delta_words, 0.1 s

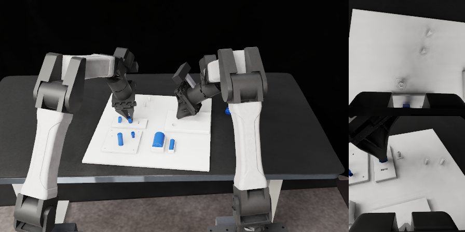R 17 744 1011, -75 62 24, 31 2 95, 0. L -153 743 1004, 15 89 43, 99 -13 -8, 10. Camera 776, 0 59 81, 100 0 0

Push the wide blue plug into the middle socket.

R left 2 down 7 tipnear 1 cw 1 tipright 1 L up 5 tipaway 3 tipleft 4 close 10
